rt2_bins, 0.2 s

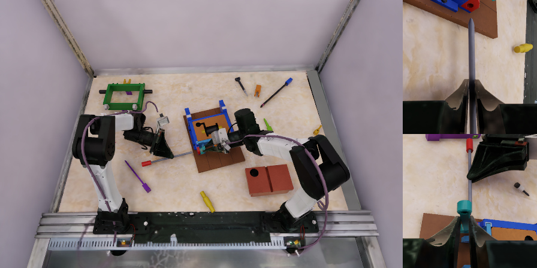R 250 -5 115, -15 96 -23, 91 23 35, 10. L 265 132 36, -15 -91 -37, -68 -18 71, 8. Camera -159 -17 945, 49 3 -87, 0 -100 -3

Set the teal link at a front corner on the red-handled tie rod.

0 128 128 128 128 128 128 255 128 124 128 128 128 128 255
